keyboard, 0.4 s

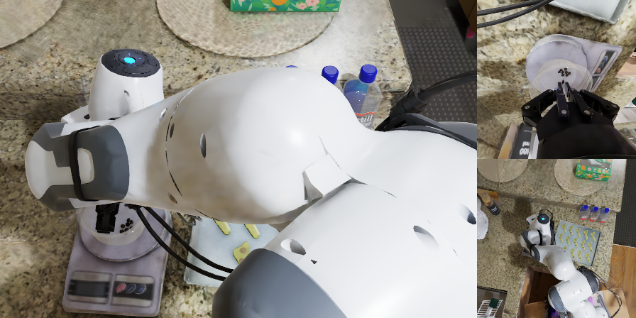R -203 761 435, -25 97 -7, 5 -6 -100, 13. Camera 812, 2 80 60, 100 -2 0

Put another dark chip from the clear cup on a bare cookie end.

> a2 f5 w1
